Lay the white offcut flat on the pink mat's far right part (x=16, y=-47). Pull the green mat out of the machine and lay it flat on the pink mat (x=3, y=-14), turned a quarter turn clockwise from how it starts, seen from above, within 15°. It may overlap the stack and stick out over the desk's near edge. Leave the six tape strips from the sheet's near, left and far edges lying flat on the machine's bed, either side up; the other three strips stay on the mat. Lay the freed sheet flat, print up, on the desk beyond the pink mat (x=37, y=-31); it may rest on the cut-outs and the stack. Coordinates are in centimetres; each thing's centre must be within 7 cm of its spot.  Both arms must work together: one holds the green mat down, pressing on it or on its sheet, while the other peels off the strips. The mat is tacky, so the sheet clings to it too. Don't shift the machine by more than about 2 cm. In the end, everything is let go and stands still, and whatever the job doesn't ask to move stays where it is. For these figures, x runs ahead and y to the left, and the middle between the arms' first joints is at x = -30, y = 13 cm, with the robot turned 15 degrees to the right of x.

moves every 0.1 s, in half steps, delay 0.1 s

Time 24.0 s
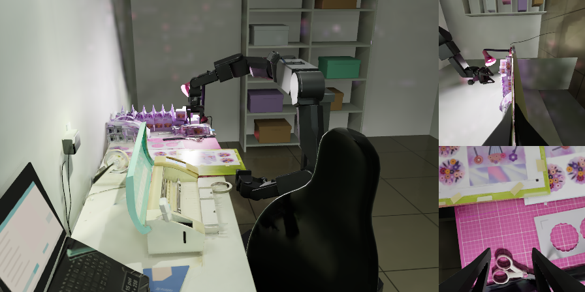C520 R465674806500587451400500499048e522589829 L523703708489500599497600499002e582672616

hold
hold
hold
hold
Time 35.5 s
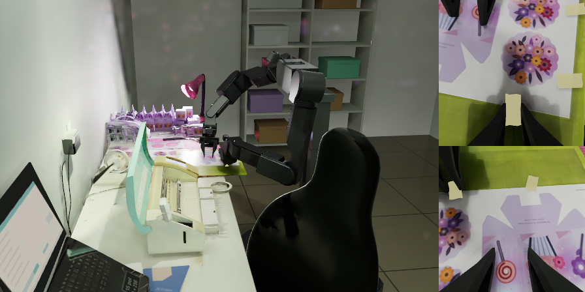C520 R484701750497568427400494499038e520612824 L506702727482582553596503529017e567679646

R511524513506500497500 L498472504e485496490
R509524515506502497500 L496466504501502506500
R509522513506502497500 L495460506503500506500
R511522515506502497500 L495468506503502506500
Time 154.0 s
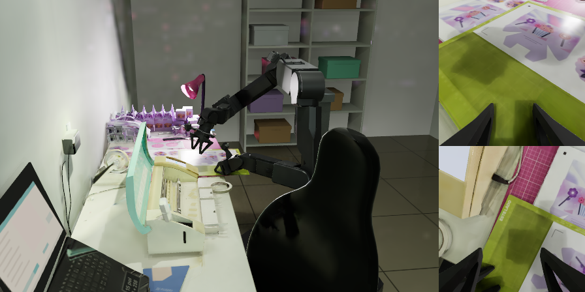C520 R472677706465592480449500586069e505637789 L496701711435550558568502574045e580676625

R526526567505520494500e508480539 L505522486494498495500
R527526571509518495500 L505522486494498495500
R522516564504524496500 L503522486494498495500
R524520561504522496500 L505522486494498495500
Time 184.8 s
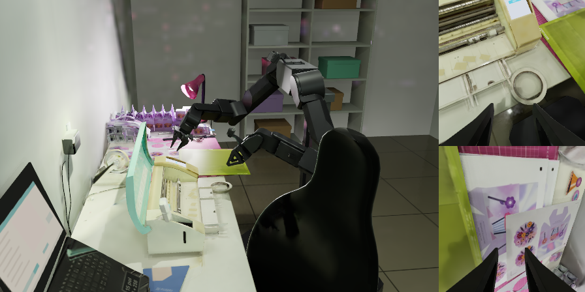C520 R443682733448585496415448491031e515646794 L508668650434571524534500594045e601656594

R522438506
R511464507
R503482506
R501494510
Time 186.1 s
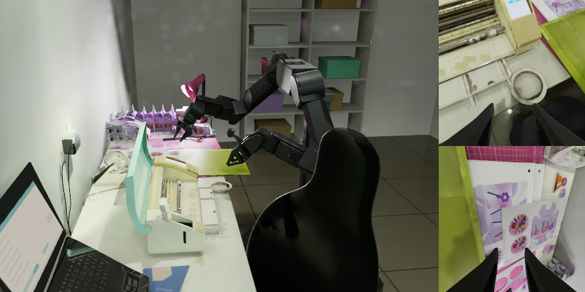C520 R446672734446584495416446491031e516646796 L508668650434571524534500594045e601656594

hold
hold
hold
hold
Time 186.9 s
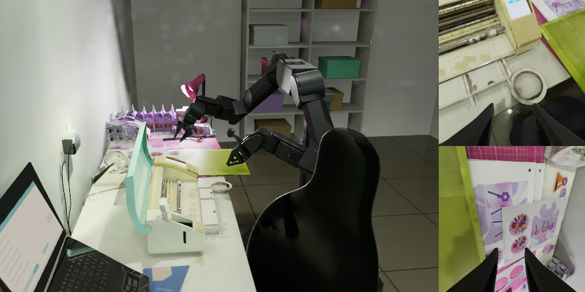C520 R446672734446584495417446491031e516646796 L508668650434571524534500594045e601656594

done
